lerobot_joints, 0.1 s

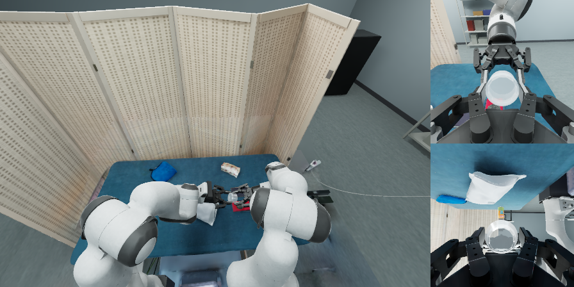R joints -8 10 -17 -138 57 90 -18, 397 -207 200, -7 94 -35, -100 -8 -1, 56. L joints -55 6 23 -142 -112 124 103, 394 -167 213, 8 -94 -34, -100 -7 -3, 50. Camera -83 -70 1144, 70 -2 -71, -2 -100 1
{"right_j1.pos": -7.8, "right_j2.pos": 9.7, "right_j3.pos": -17.1, "right_j4.pos": -137.7, "right_j5.pos": 56.6, "right_j6.pos": 90.1, "right_j7.pos": -18.4, "right_grip.pos": 65, "left_j1.pos": -55.5, "left_j2.pos": 5.8, "left_j3.pos": 23.1, "left_j4.pos": -141.9, "left_j5.pos": -111.7, "left_j6.pos": 124.3, "left_j7.pos": 103.4, "left_grip.pos": 59}

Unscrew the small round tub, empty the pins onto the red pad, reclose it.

{"right_j1.pos": -7.7, "right_j2.pos": 9.4, "right_j3.pos": -17.2, "right_j4.pos": -138.0, "right_j5.pos": 56.9, "right_j6.pos": 90.5, "right_j7.pos": -17.8, "right_grip.pos": 94, "left_j1.pos": -55.7, "left_j2.pos": 5.8, "left_j3.pos": 23.4, "left_j4.pos": -141.9, "left_j5.pos": -111.7, "left_j6.pos": 124.2, "left_j7.pos": 103.4, "left_grip.pos": 12}
